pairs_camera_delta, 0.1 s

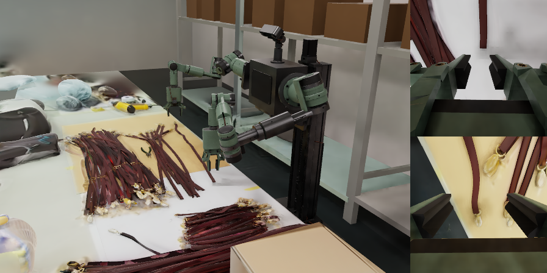R -205 -141 2641, 0 94 33, -99 4 -11, 71. L 38 147 1856, 0 94 35, 98 -6 16, 28. Camera 864, 0 -94 -34

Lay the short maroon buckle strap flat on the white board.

R: position x=-1 y=-3 z=-2 rotation rx=+0.0 ry=+0.1 rz=+0.0 grip=+4 | L: position x=+0 y=-2 z=-2 rotation rx=-0.1 ry=+0.1 rz=+0.1 grip=+2
